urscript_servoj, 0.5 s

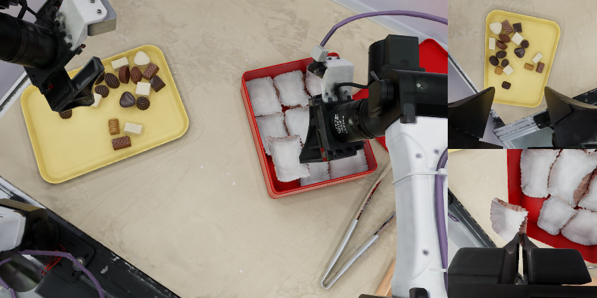R joints 27 137 135 -82 -30 -18, 366 -30 118, -16 48 -86, 69 -57 -45, 2. L joints 17 74 71 -64 20 40, 264 348 179, 43 -23 -88, -45 -89 1, 87. Camera 153 -2 751, 22 14 -96, 53 -85 0
servoj([0.4711, 2.3838, 2.3592, -1.4347, -0.5154, -0.3119]) # right
rq_move(249) # right
servoj([0.3009, 1.2985, 1.2428, -1.1226, 0.3528, 0.6958]) # left
rq_move(0) # left

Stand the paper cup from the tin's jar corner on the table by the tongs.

servoj([0.4676, 2.3737, 2.3470, -1.4266, -0.5108, -0.3069]) # right
rq_move(251) # right
